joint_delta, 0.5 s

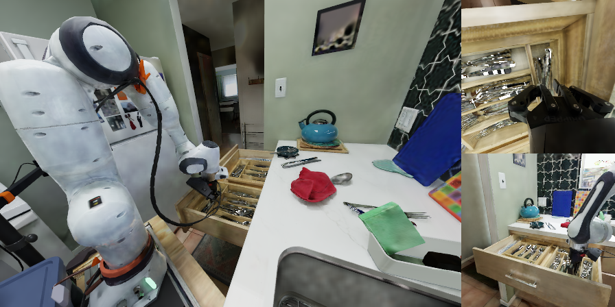R joints -1 2 12 -160 38 160 -32, 356 80 -129, -4 21 -98, -12 97 21, 27. Camera 42 -438 396, 64 65 -41, 68 -73 -10

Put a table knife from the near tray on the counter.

R500573519526554551459501
